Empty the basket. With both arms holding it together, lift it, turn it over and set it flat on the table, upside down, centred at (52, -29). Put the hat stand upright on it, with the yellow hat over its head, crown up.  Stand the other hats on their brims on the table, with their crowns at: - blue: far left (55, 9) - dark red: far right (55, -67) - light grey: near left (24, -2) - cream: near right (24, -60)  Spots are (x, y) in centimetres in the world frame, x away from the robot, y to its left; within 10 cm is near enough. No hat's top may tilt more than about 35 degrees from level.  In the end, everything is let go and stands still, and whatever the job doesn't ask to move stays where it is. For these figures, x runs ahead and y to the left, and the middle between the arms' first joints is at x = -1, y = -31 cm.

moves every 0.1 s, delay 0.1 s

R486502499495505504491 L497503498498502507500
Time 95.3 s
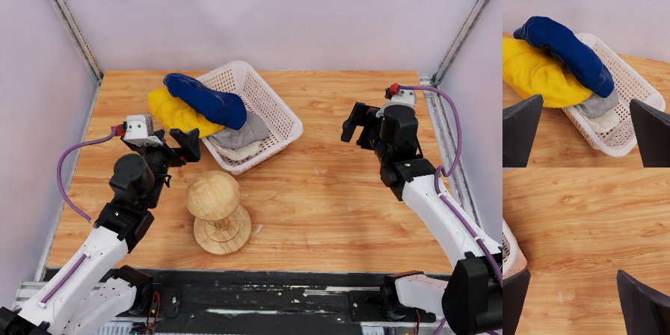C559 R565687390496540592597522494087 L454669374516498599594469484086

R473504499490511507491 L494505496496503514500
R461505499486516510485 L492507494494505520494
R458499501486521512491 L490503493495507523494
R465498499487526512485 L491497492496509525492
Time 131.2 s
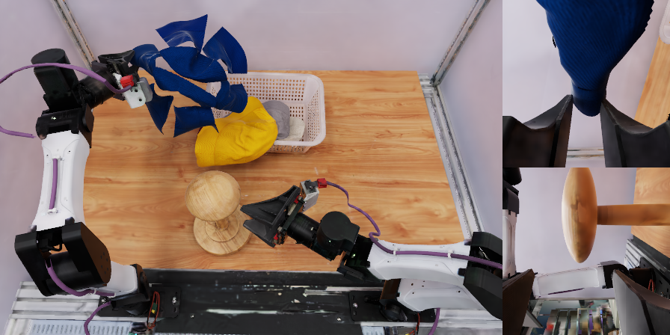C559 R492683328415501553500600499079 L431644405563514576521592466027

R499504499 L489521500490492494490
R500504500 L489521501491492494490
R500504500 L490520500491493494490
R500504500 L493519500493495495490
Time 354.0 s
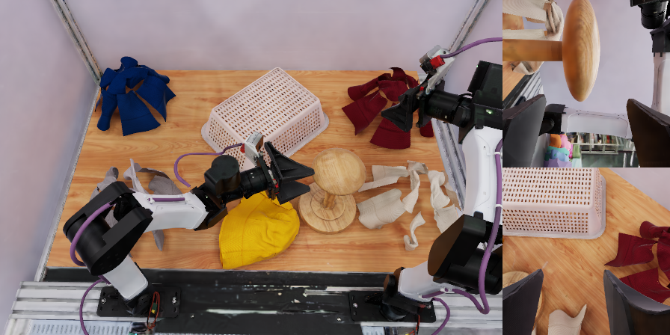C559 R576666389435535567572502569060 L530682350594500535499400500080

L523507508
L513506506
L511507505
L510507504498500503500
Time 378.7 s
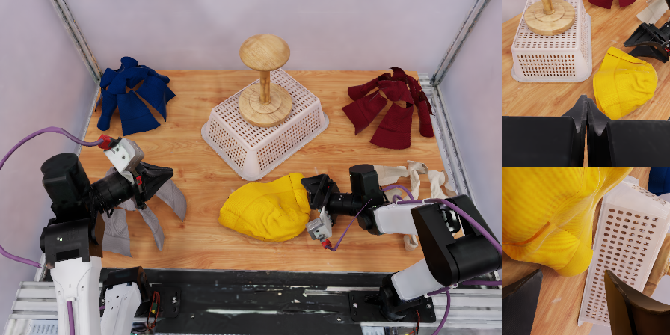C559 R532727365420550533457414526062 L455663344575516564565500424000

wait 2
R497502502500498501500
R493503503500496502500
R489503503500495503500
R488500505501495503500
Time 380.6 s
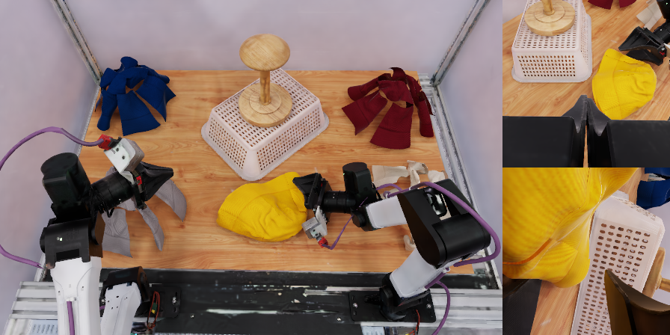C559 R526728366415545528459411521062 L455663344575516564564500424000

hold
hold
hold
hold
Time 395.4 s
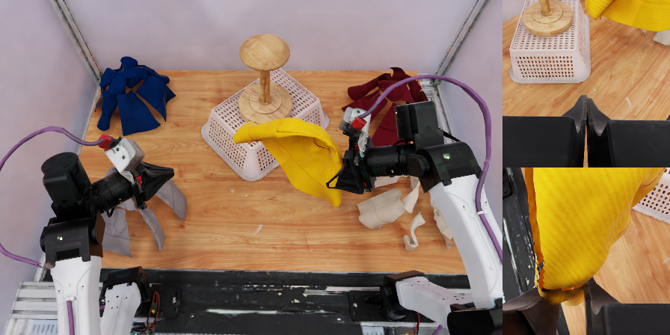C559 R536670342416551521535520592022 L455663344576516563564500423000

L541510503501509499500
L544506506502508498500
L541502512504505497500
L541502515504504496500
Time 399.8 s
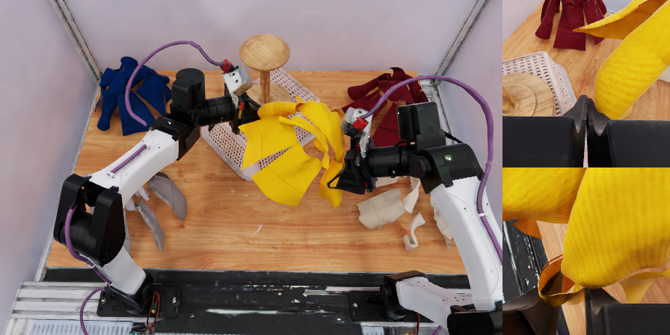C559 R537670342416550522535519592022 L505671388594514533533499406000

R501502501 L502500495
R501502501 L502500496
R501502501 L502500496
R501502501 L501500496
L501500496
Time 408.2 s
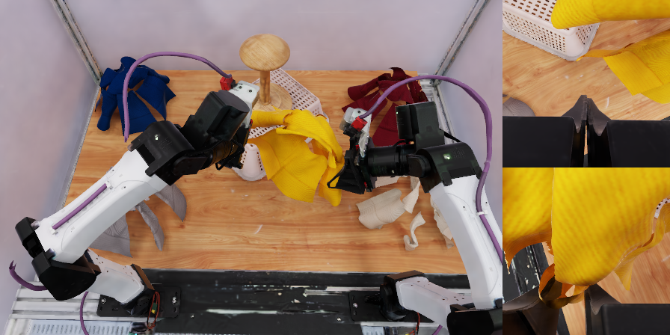C559 R537671342417551522535519592021 L490663358534566567590499456000

L516492535504514499500
L521485530506517497500
L522483528507518497500
L521484526506519497500
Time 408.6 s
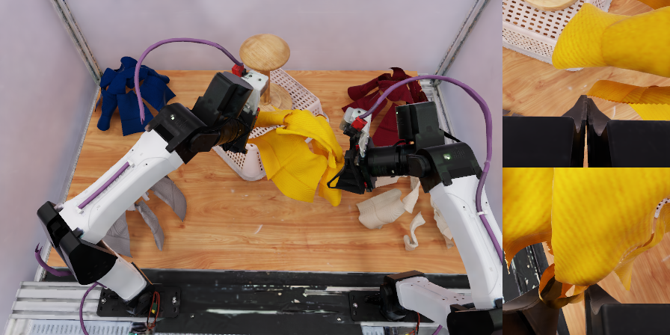C559 R537671342417551522535519592021 L493667368538569562586499449000

L521484525506519498500
L516484518506514498500
L515484515506514498500
L513484512506513497500
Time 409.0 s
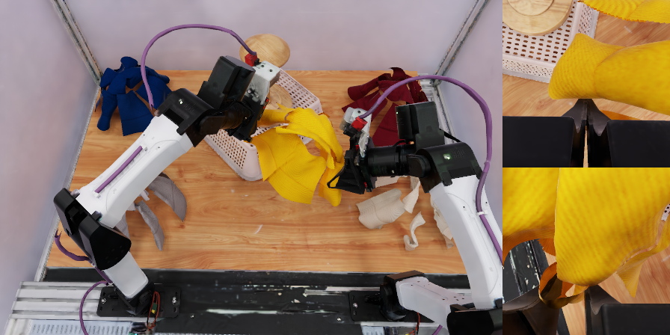C559 R537671342417551522535519591021 L498667374547568556578499437000

L513483514506512497500
L510485512505509497500
L510486511505508498500
L509485509505508498500
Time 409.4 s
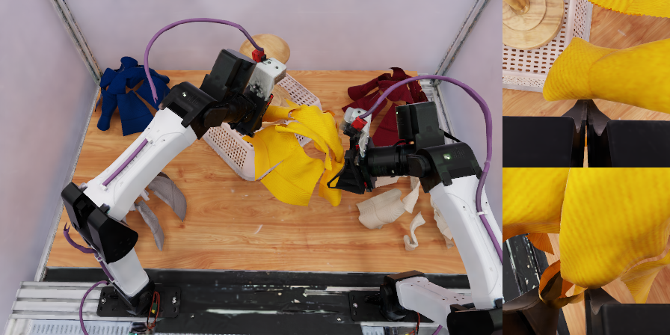C559 R537671342417551522536519591021 L501667377552568552572498431000

L509485509505508498500
L510485509504509497500
L511485509504509497500
L510485508504508497500
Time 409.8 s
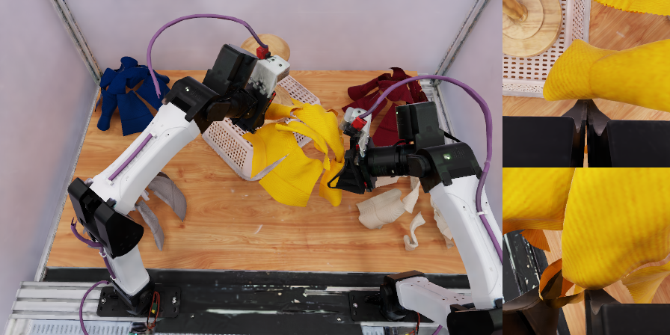C559 R537671342417551522536519591021 L503667379554568550569499427000

L508486505505506497500
L506486503505505497500
L505485502505504497500
L505485502505503497500
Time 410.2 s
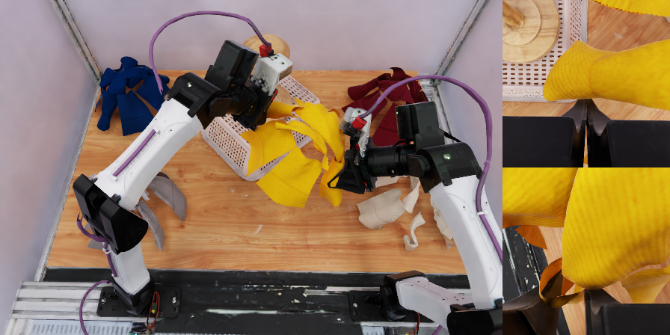C559 R537671342417552522536519591021 L504667380556568548566499425000

L505485503505503497500
L504486503505502497500
L503487503504502497500
L503491502503501498500
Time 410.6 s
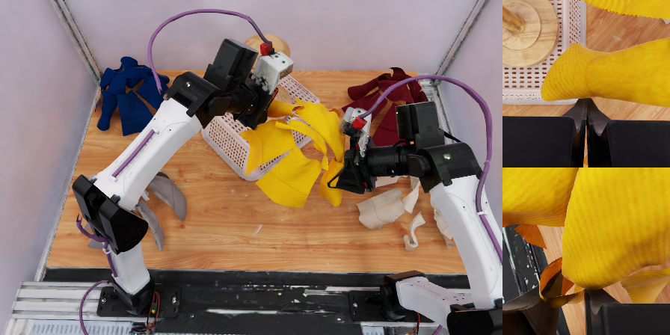C559 R537671342417551522536519591021 L504665380557567548565499424000

L502492502502501498500
L501495502
L501498501
hold
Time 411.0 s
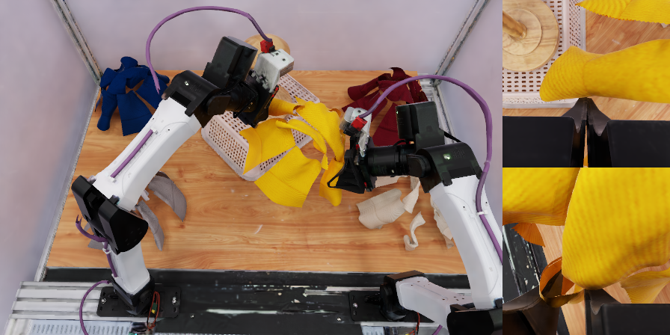C559 R537671342417551522536519591021 L505663380559565548564500423000

hold
hold
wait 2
L504501503501502498500
L508501507502504497500
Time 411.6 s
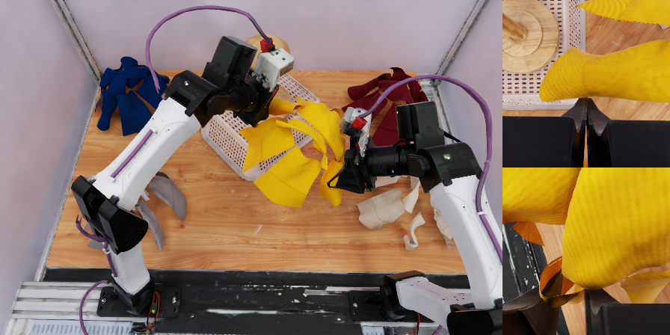C559 R537671342417551522536519591021 L505663380559564549563500423000

L512502509503507496500
L516504510504508495500
L518507510503509496500
L518509509502509497500
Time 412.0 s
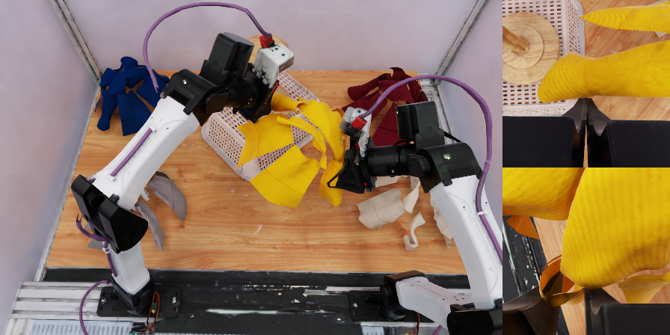C559 R537671343417551522536519591021 L507661383564560548560500420000

L518511508501509497500
L518510507501508497500
R499499498 L518508507501508497500
R499499498 L518507507502508497500
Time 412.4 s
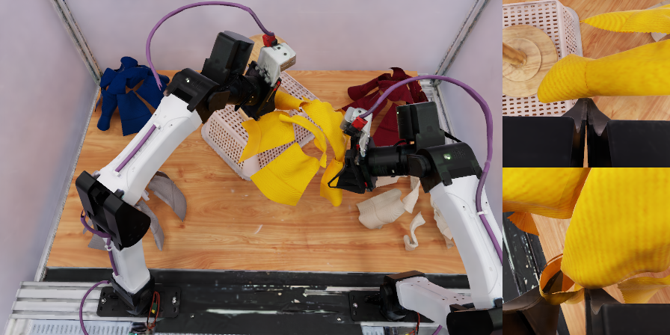C559 R537671343417552523537519591022 L509662385569557545555500417000

R499499498 L516507507502507497500
R499498499 L514504505502505498500
R498498499 L512503504501504498500
R498498500 L510504503501503499500
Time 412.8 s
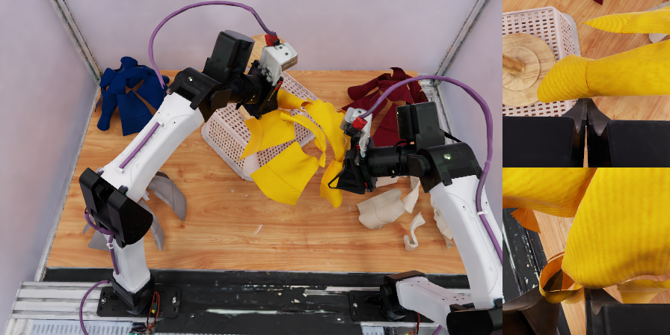C559 R538671342417552522537520591022 L511663386571556543553500415000

R498498500 L510504502500503499500
R498498500 L509503502
R498498500 L509503502
R499498500 L509503501
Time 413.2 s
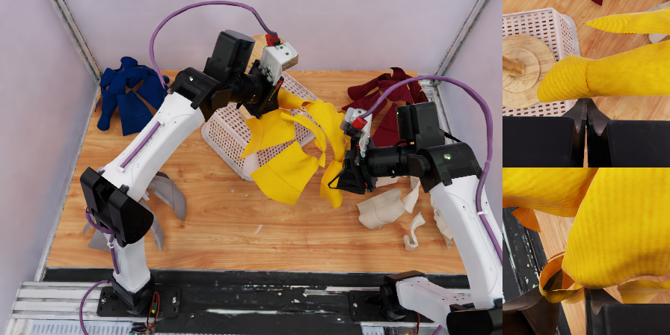C559 R538671342418552522537520591022 L511663387571556543552500415000

R498498500 L507502500
R498497500 L506500499
R498497500 L504499498
R498497500 L504499498
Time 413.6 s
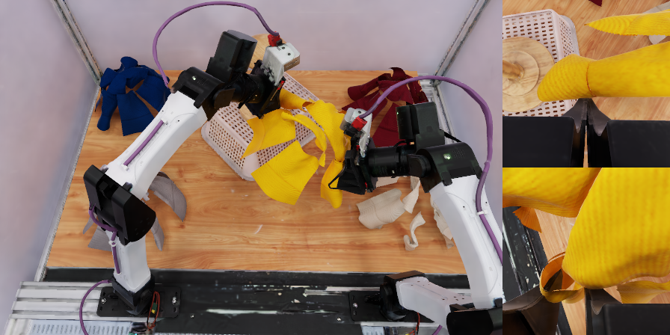C559 R538671342418552522538520590022 L512664388572555542551499414000

R498497500 L504499498
R498497500 L503499498
R498497500 L503499498
R498497500 L503499498
R498497500 L502499497
R498497500 L502500497
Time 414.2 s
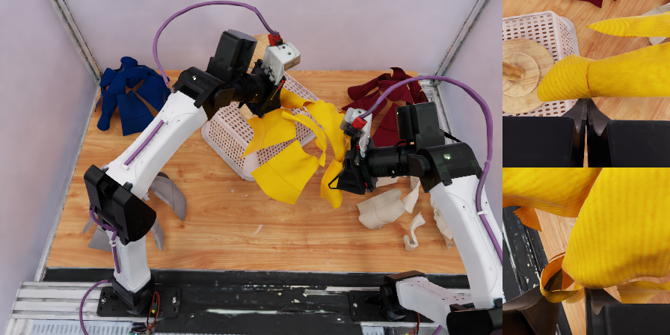C559 R538671342418552522538520590022 L512664388572555542551500414000

R498497500 L502500497
R498497500 L502500497
R498498500 L502500497
R499497500 L501500497
R499498500 L501500497
R499498500 L496499494500499500500
R499498500 L491497491500497500500
R499498500 L485496488500496500500
R499498500 L480494485500494500500
R499498501 L477491484500493500500
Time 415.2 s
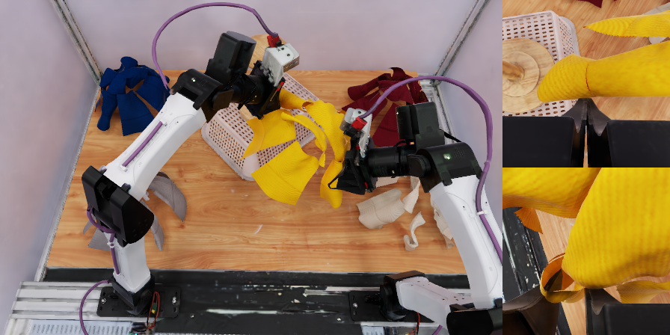C559 R537671342417552522536520591022 L512664387572555543551500414000

L475489485499491500500
R502500503 L470483487501490498500
R504502505499504498490 L464478487502489496500
R506504505498505497490 L458472487503489494500
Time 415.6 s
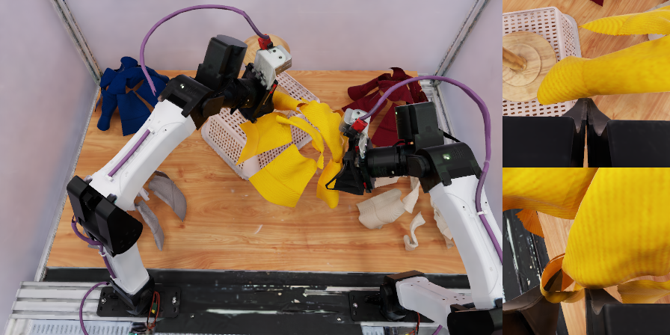C559 R535670341414548518531519593022 L508661383571553546554501416000

R508506506498506496490 L453465489504488492500
R509508506497507495490 L445467492505487491500
R510510505496508494490 L438476492504486492500
R510510505496508494490 L441491497501486496500
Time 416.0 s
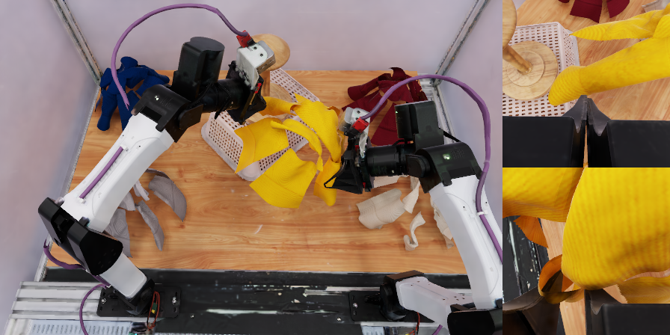C559 R534668341413546518528518594022 L502650377576541551555501416000

R510510505496507494490 L440504496500486498500
R509509504497506495490 L440514495499488498500
R507507502497504496490 L434522493498488498500
R504505501498503497490 L431518491499488498500
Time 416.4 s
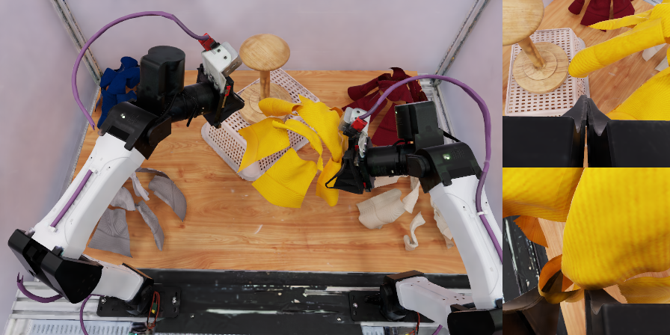C559 R536670342416550520533519592022 L488648374576532556559500420000

R502503501 L434513489502489497500
L437514487502490497500
L438519487501490497500
L439521488500491497500
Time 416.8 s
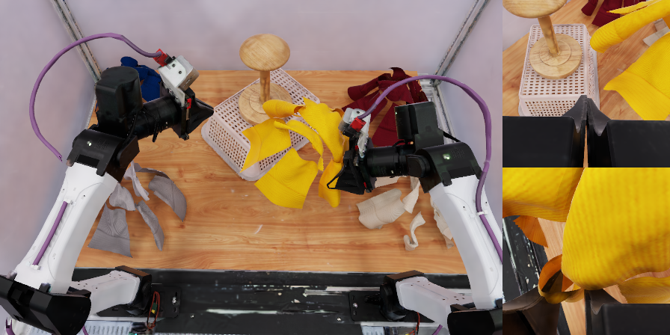C559 R537671342417552521535519591022 L474647370575523561563501422000

L443522488500492497500
L455521491498493499500
L463521491497494499500
L467521492496494499500
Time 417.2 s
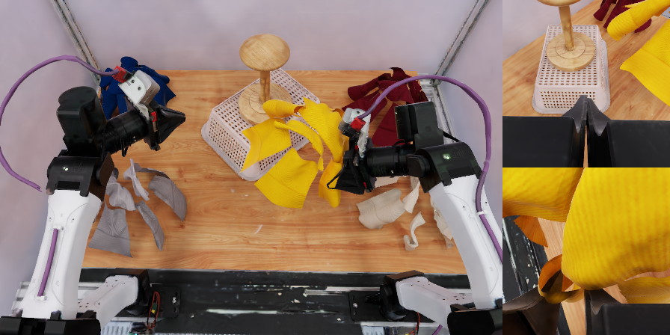C559 R537671342417552521536519591021 L461647367575515565565502424000

L465524493495493499500
L466524494494491499500
L472522494494492500500
L475522495493492500500
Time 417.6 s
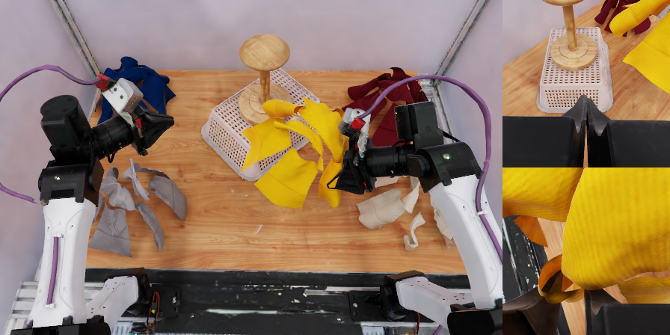C559 R537671342417552521536519591021 L455648365575511565565503424000

L475523497493492500500
L474524498492491499500
L474525498492491499500
L475524497492490499500
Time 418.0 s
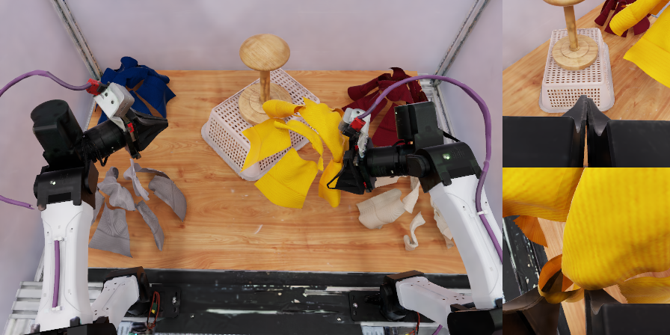C559 R537671342417552521536519591021 L452648364576509564564504423000

L479523498492490499500
L482522499491491499500
L484522500491491500500
L483523502490490499500
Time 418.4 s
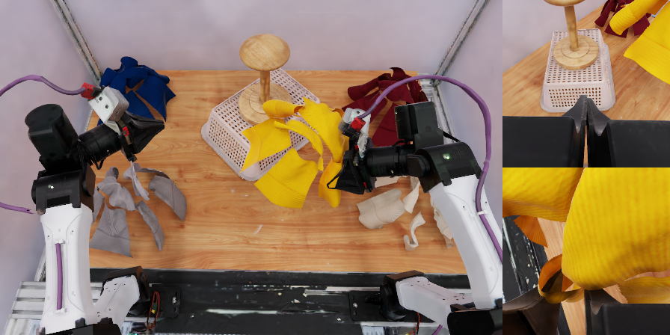C559 R537671342417552521536519591021 L451648362577507563563506423000

L482523503490489500500
L482523503489489499500
L484522502490490499500
L489519501490492499500
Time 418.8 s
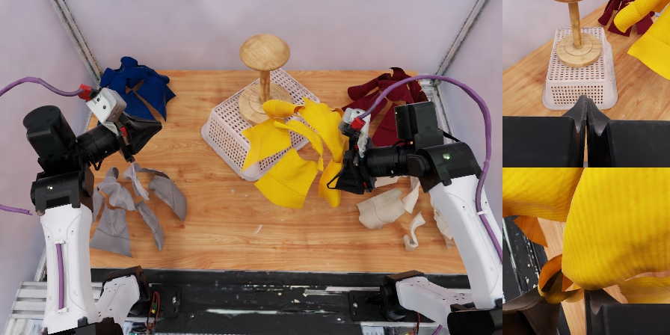C559 R537671342417552521536519591021 L449649363575508566566505425000

L494514499492495500500
L498509499495497500500
L499505499497499500500
hold
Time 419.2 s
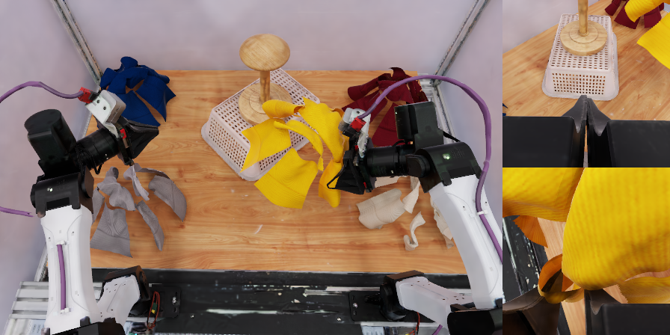C559 R537671342417552521535520591021 L447654363571513570570499429000

hold
L501498499
L501498500
L501498500
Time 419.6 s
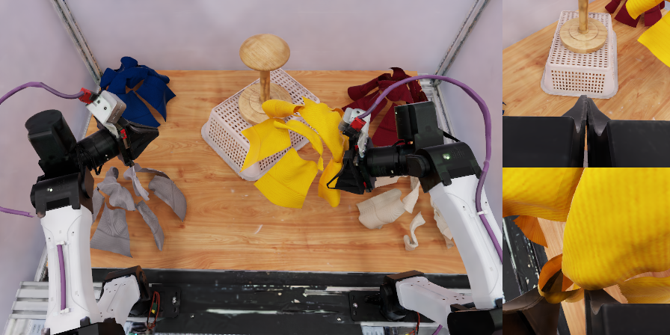C559 R537671342417551521535519592021 L447654363570514570570498429000

L501497500
L501497500
L501497500
L501498500
L501498500
R502496510505504504490 L501498500
R503493520511508508490 L501498500
R502489530516512511490 L501498500
R501487534518515513490 L501498500
R494480540516512511490 L501498500
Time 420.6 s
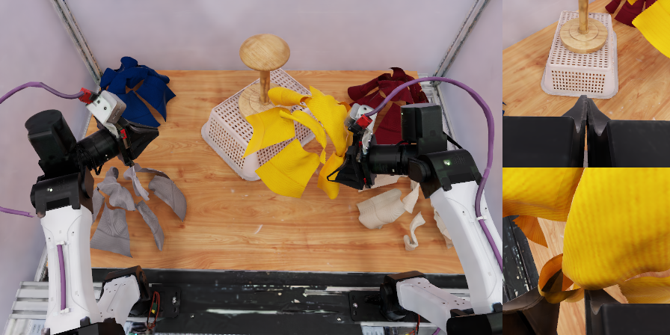C559 R537670347416544531541515590021 L447654363570514570570499429000

R490476547513510509490
R492481541509507505490
R491484543505507502490
R488479541505505500490
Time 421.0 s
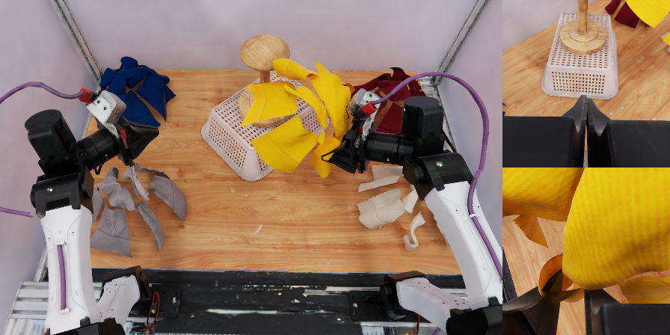C559 R535666358415533540546511588021 L447654363571513569570499429000

R488477535506504500490
R488478537505505499490
R487482538504505499490
R489483533503505499490
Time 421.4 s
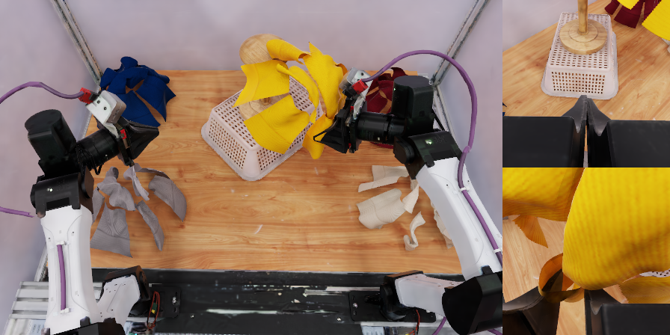C559 R530661368414532541546509589021 L447654363571513569570499429000

R488484536503505499490
R488484536502505499490
R489483532503505499490
R487485534502504498490
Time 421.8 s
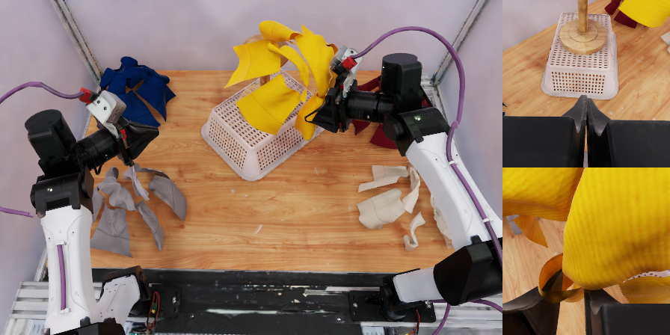C559 R526657378414531541546509589021 L447654363571513569570499429000

R486488535501505498490
R489488531501505498490
R489497529498505497490
R490504527495505495490
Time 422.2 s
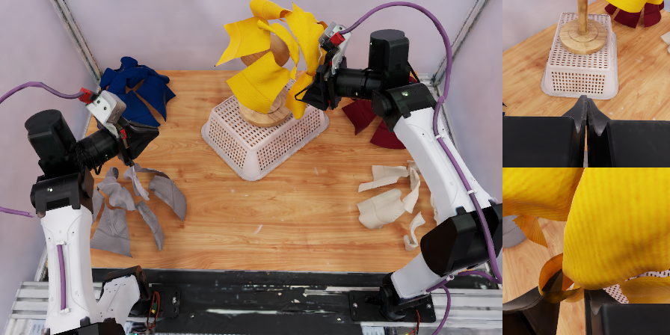C559 R521653388414530542546507589021 L447654363571513569570499429000

R489507528493504494490
R489513528491504493490
R491520523489504492490
R492523521489504491490
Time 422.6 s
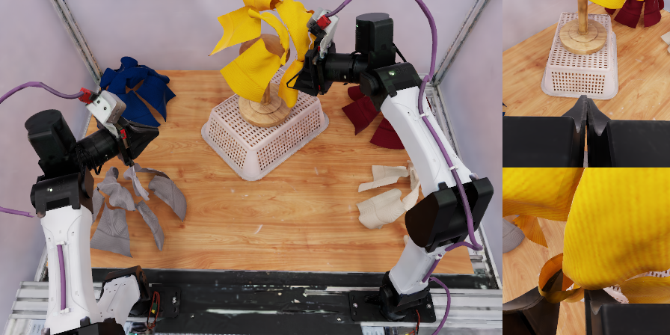C559 R517653397415534540546510588021 L447654363571513569570499429000

R496518512491504493490
R497518508492504492490
R499519504492504492490
R499514505494503493490
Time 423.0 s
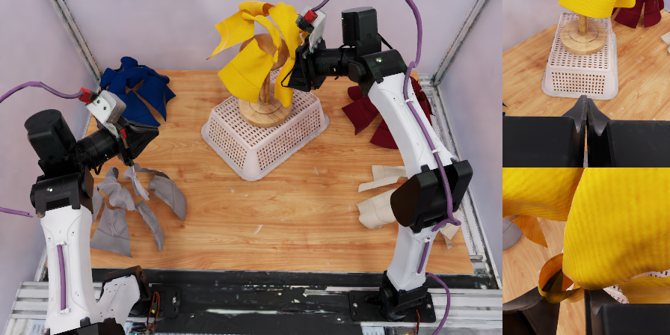C559 R514659402417541538547516587021 L447654363571513569570499429000

R499516504495503493490
R500517503495503493490
R500515502496503493490
R500511502497502494490
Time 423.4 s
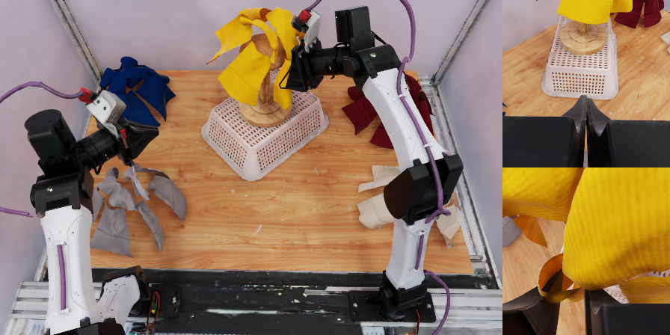C559 R514662404418545536548520585021 L447654363571513569570499429000

R500511502498502494490
R501511502498502494490
R500513502497502493490
R500511501498502494490
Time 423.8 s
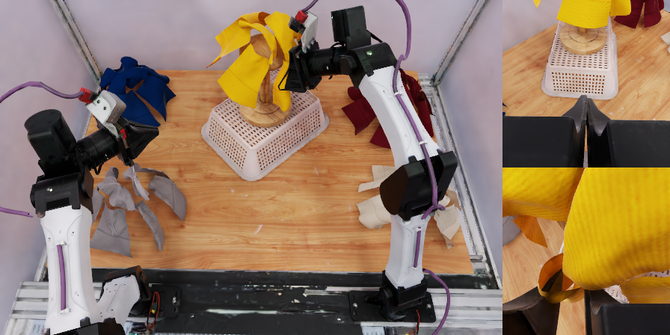C559 R513665405419548534549522584021 L447654363571513569570499429000

R501508500499502494490
R502507499500502495490
R502505499501502495490
R502504500501502495490
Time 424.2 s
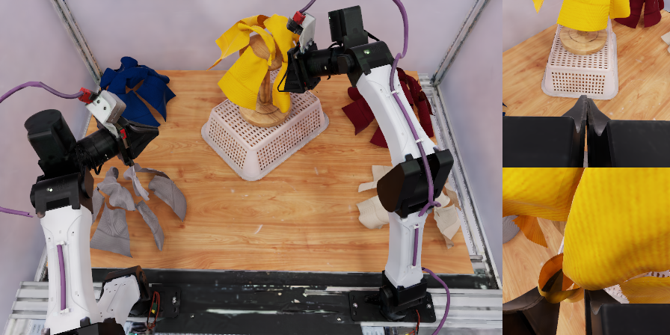C559 R513666405420550533549524584021 L447654363571513569570499429000

R502504500501502495490
R501503499501501496490
R501501500501501497490
hold
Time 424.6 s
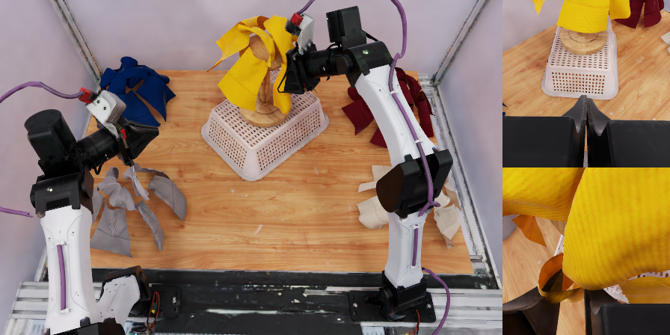C559 R513667405422552534551522583021 L447654363571513569570499429000

hold
hold
hold
hold
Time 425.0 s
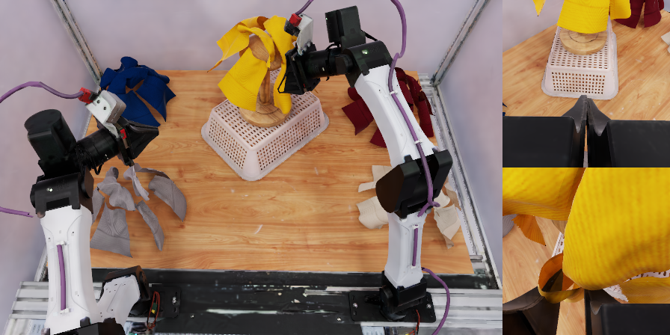C559 R513667405423553535551520583021 L447654363571513569570499429000

R500502501
R500505501
R499507501
R499509502
R499509501
R500508500
R501507499499500500528
